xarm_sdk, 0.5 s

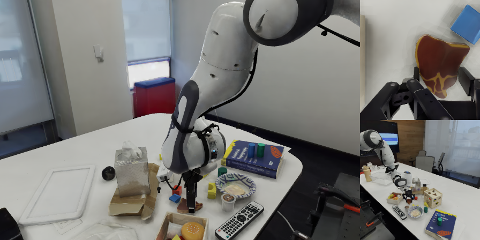R 567 -13 13, 0 0 -100, 56 -83 0, 56. Camera 154 534 599, 60 -71 -36, -77 -64 -2
arm.set_servo_cartesian([567.2, -12.6, 13.2, 180.0, 0.2, 33.7])
arm.set_gripper_position(546)

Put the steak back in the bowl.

arm.set_servo_cartesian([565.0, -12.4, 28.5, 180.1, 0.4, 33.7])
arm.set_gripper_position(162)
